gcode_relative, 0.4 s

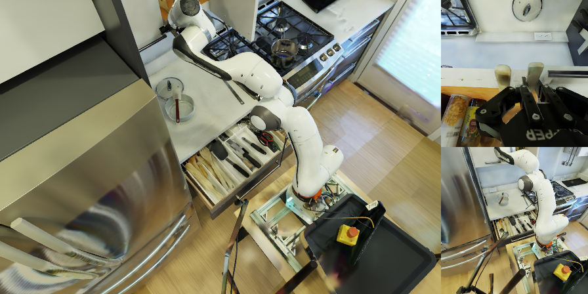R 863 130 555, 68 -5 -73, 1 100 -6, 19. Camera -130 579 1431, 38 -27 -89, -60 -80 -1

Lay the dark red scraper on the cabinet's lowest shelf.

G91 G1 X-2.1 Y-0.5 Z10.6 A0.5 B-0.1 C0.0 S34.0
